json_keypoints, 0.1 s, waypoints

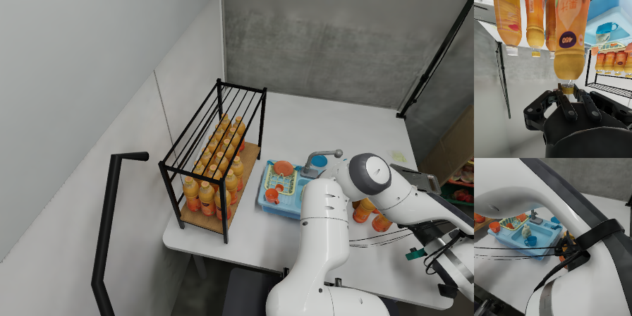R 451 -353 293, 91 38 -12, -39 92 -2, 32. Camera -149 173 1152, 65 9 -76, 13 -99 0
{"arm": {"points": [340.7, -398.9, 308.1, 460.6, -376.5, 293.8, 440.4, -329.0, 292.8]}}

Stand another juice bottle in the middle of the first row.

{"arm": {"points": [362.6, -436.0, 279.3, 476.3, -400.5, 261.9, 468.8, -382.0, 261.9]}}
